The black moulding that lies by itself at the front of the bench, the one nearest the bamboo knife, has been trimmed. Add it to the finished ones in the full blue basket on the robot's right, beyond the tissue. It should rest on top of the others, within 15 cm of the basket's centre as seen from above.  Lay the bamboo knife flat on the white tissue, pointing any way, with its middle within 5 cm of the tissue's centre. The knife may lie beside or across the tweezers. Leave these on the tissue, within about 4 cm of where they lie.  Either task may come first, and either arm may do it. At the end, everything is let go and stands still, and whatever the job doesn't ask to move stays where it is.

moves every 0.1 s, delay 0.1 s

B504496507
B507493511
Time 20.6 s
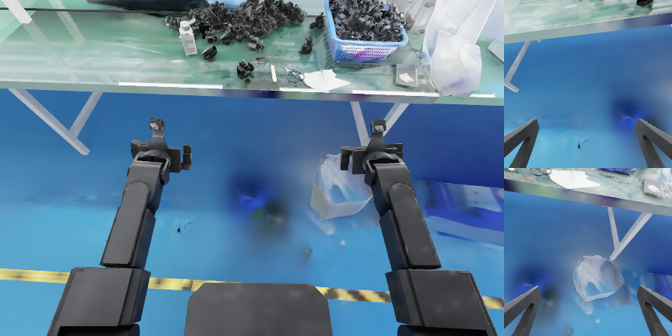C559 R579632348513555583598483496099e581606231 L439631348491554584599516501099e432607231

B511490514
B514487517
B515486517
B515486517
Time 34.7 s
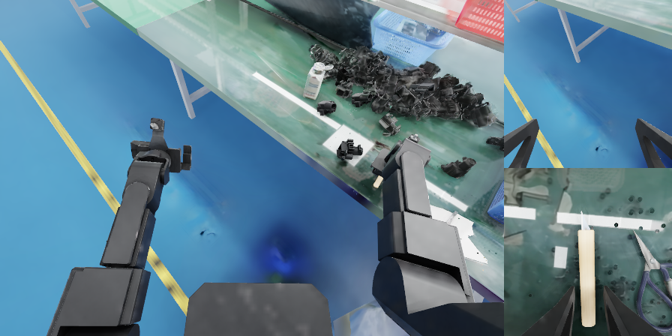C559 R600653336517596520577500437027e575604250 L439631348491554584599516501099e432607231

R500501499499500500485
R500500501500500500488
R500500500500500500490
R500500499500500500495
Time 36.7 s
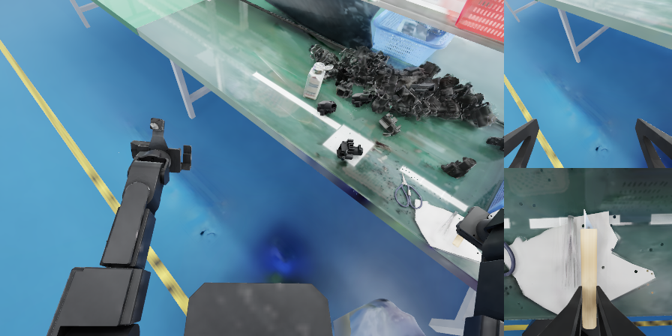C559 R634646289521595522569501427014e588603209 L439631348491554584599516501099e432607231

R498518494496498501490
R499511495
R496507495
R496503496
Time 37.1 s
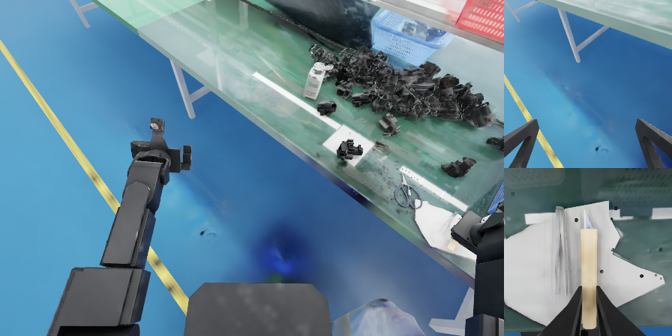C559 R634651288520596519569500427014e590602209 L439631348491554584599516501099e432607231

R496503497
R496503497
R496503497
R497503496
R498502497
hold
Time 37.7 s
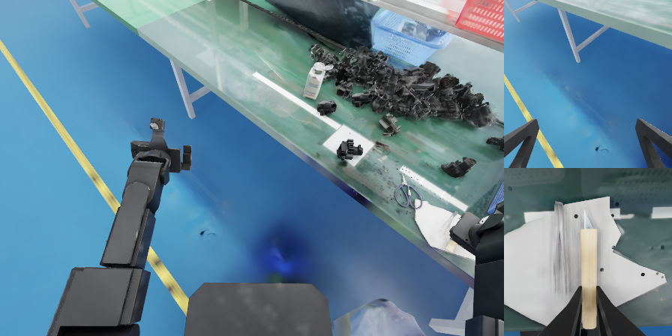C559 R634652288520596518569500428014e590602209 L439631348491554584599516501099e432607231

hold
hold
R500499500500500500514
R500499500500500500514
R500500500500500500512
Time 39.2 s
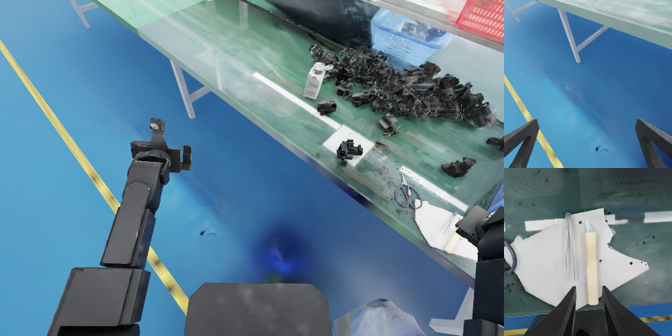C559 R632641289529594520564496423027e587603210 L439631348491554584599516501099e432607231

R457467556509513496518e469513556
R457473557505514499515
R458482558504515501521
R456493556501515502514
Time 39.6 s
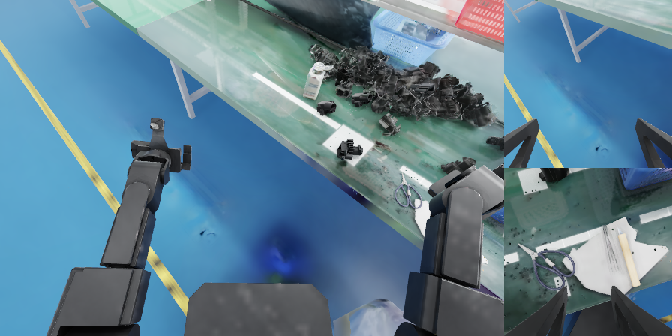C559 R618629306542589519545498411048e574607228 L439631348491554584599516501099e432607231

R455500553500515502520e450491569
R454502554500514503513e449484568
R452506552500516504519
R457508551499516502513
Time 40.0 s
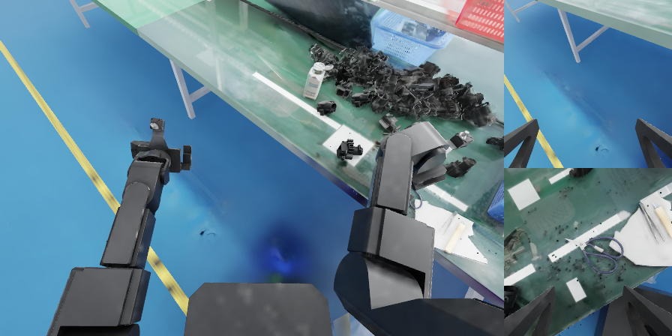C559 R601628326545589512523501403072e557604255 L439631348491554584599516501099e432607231

R457512551497514502516
R453515552497513504510
R456515547497511503506
R459513542497509502500
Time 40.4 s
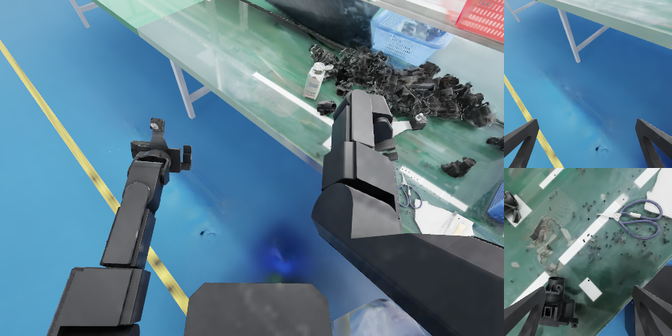C559 R587633346547588502499503400090e548590279 L439631348491554584599516501099e432607231

R467512529497506504500
R469512519497503508500
R483508508498501504500
R494504501498500503500
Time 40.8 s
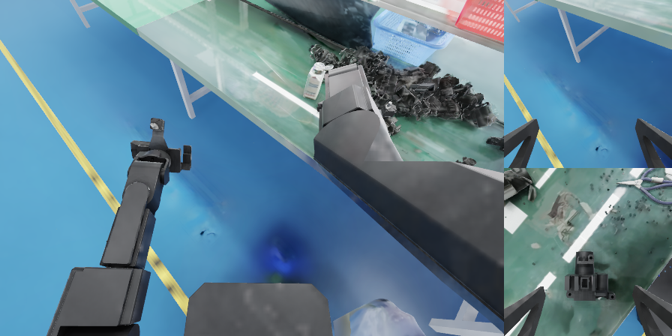C559 R576637357546589496489501401090e544575294 L439631348491554584599516501099e432607231

R501497502
R502497502
R502497502
R502496503
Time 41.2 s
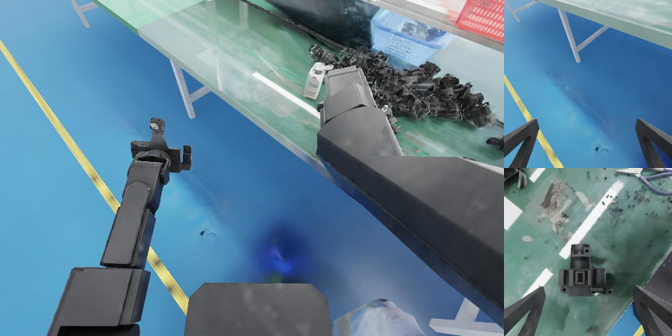C559 R575638356544590495489499401090e544575294 L439631348491554584599516501099e432607231

R502497502
R502496502
R501496503
R502497502
R500498502
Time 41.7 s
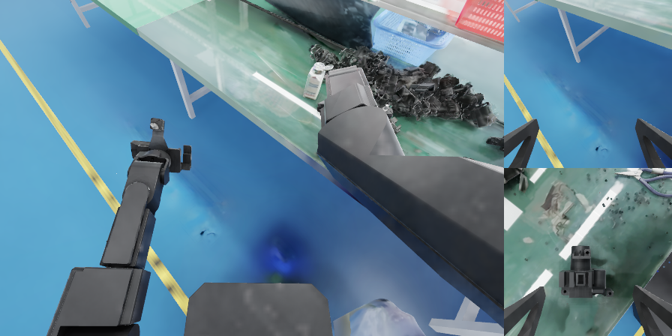C559 R576637356545589495490500401090e545574295 L439631348491554584599516501099e432607231

hold
hold
R501506500
R502512501
R504524500
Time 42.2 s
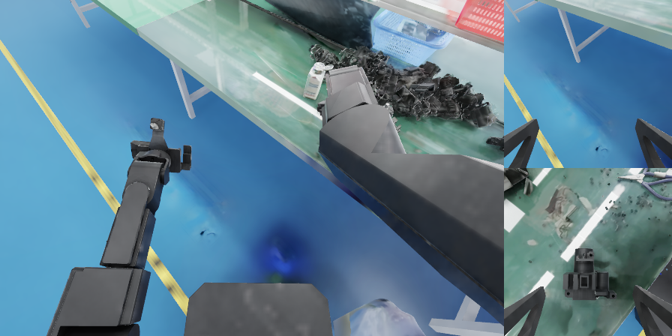C559 R577638357546589496490501401090e547574295 L439631348491554584599516501099e432607231

R506532499
R504529496498500504500
R499519495498499504500
R491512498499498503500
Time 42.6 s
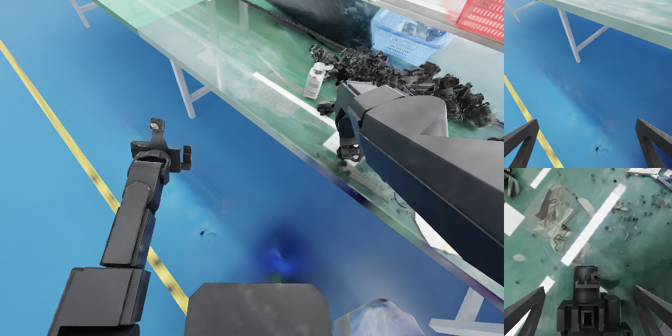C559 R583648357547588495487501401090e559572297 L439631348491554584599516501099e432607231

R487507500499498503500
R489504501
R492503500
R498502500 L500498500
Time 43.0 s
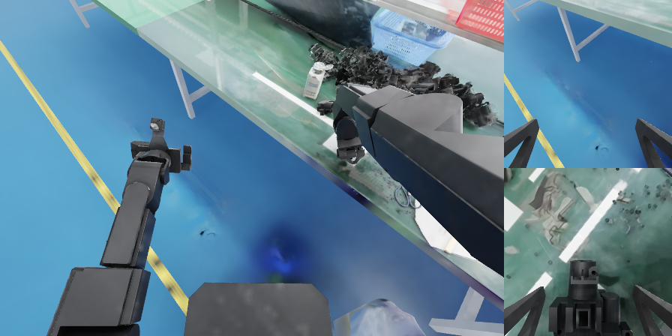C559 R580649357545589496490500401090e562572297 L439631348491554584599516501099e432607231

L500498500
R498501500
R498501500
hold
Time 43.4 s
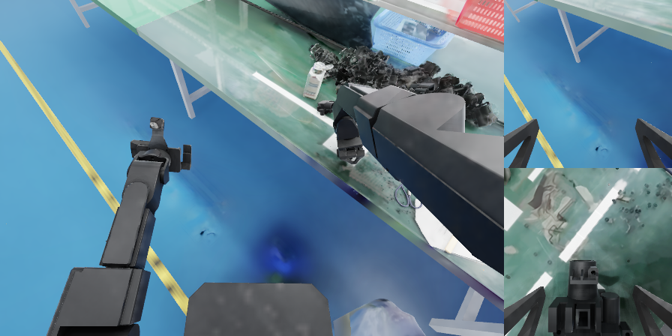C559 R580649357544590495490500401090e563571297 L439630348491554584599516501099e432607231

hold
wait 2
R500501500500500500492
R500501500500500500492
R500501500500500500485
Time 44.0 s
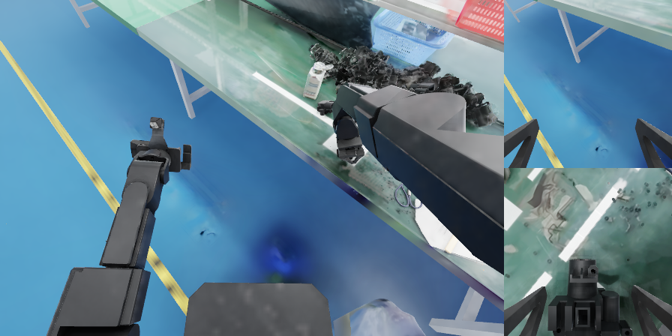C559 R580649357544590495489500401085e563571297 L439630348491554584599516501099e432607231

R500501500500500500485
R500501500500500500485
R500501500500500500485
R500501500500500500485
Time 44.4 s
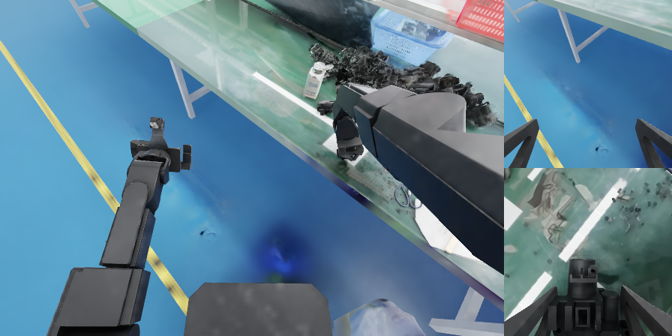C559 R580649357544590495489500401062e563571297 L439630348491554584599516501099e432607231

R500501500500500500485
R500501500500500500492
R500501500500500500492
R501496500500500498492
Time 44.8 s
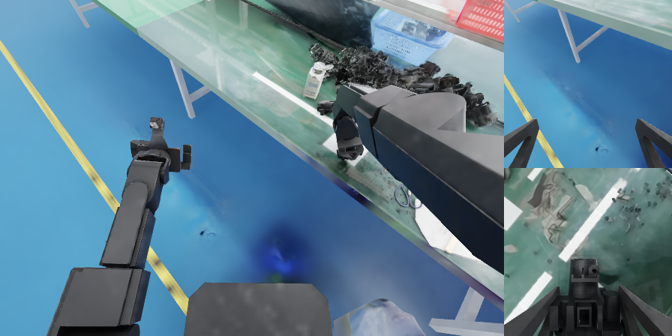C559 R580649357544590495489500401059e563571297 L439630348491554584599516501099e432607231

R501494500
R499493500
R501484500500500497490
R509463498501498491490e449512487
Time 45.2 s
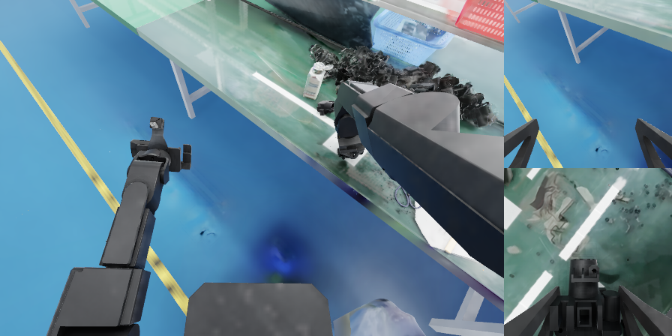C559 R580647358543590495489500401059e559572297 L439630348491553584599516501099e432607231

R517450493501496488490e457517481
R536440490503494485490
R546436490504492487490
R557443485504491487490
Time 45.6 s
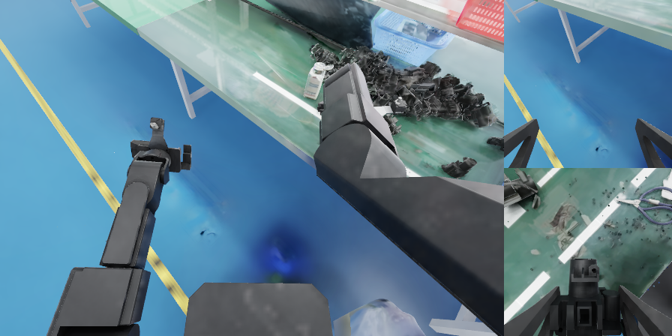C559 R584629355549587498500498400059e548580290 L439630348491553584599516501099e432607231

R560452482504490489490e536529465
R562460478503490493490
R559463477504491496490
R565465475504492495490
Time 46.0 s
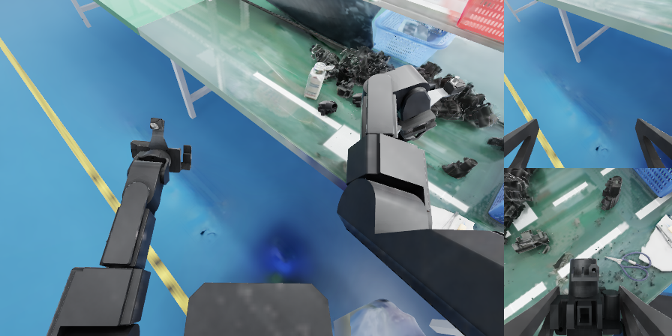C559 R606612348556583508517498401059e562591278 L439630348491554584599516501099e432607231

R567468474503492496490e533508474
R566475475502491498490e531504477
R563480475503492501490
R568483473500492499490
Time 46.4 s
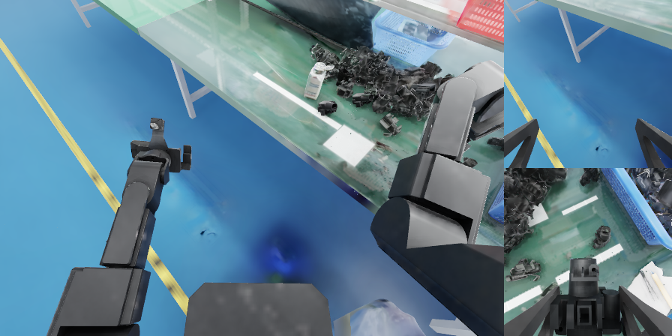C559 R631602342554582520533501406059e577594270 L439630348491554584599516501099e432607231

R572485471499494499490
R570489474499494500490e542487481
R568494476498493501490e540484483
R567503478497494504490
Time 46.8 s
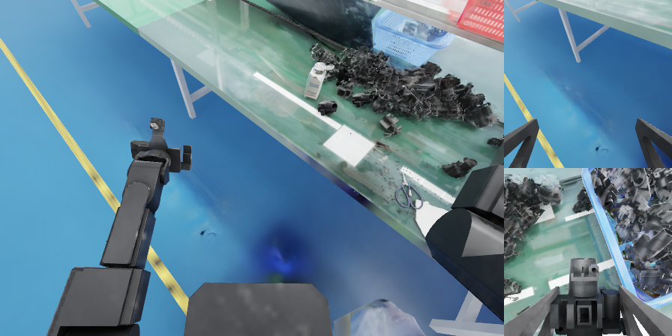C559 R658596334550582527546501411059e596590262 L439630348491554584599516501099e432607231

R571504479496494503490
R567507482496495503490
R561507486496497504490
R542508492497498504490
